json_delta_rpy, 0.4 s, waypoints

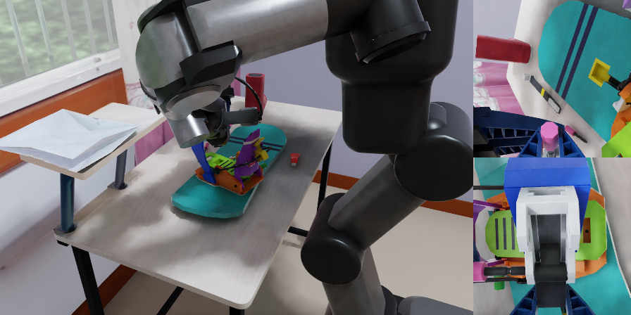R 380 -76 127, -32 40 -86, 88 -22 -43, 20. L 342 -33 162, 5 -89 -46, -32 42 -85, 11. Camera -64 816 601, 35 -79 -50, -91 -41 0

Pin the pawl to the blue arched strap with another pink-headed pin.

{"right": {"position": {"x": 0.0, "y": 0.2, "z": 0.1}, "rotation": {"roll": 0.1, "pitch": 0.1, "yaw": 0.0}, "grip": 0.14}, "left": {"position": {"x": 6.0, "y": -2.4, "z": -3.3}, "rotation": {"roll": 0.0, "pitch": -0.1, "yaw": 0.0}, "grip": 0.00}}
